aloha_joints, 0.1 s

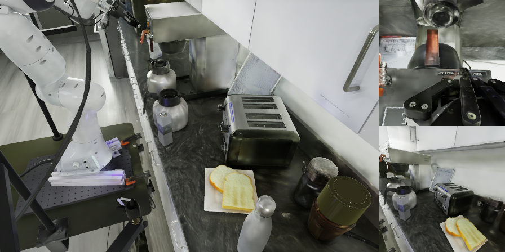R joints 53 -22 14 -135 -50 123 92, 325 408 356, 76 -3 -65, 4 100 -1, 0. Camera 178 -796 737, 23 72 -65, 95 -31 0
[0.919, -0.389, 0.241, -2.348, -0.866, 2.148, 1.605, 0.00]

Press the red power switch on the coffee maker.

[0.913, -0.385, 0.246, -2.343, -0.875, 2.149, 1.614, 0.00]
